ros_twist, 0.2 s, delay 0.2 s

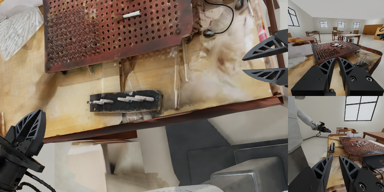R 225 -146 141, 12 97 -21, 99 -12 -1, 17. L 218 306 141, 81 -54 -21, -55 -83 1, 17. Camera 110 -236 709, 16 45 -88, -13 -88 -47

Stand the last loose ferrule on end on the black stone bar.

right_twist: {linear: {x: 0.000, y: 0.000, z: 0.000}, angular: {x: 0.00, y: 0.00, z: 0.00}}
right_gripper: {position: 0.018}
left_twist: {linear: {x: 0.025, y: 0.148, z: -0.007}, angular: {x: 0.00, y: 0.03, z: -0.02}}
left_gripper: {position: 0.018}
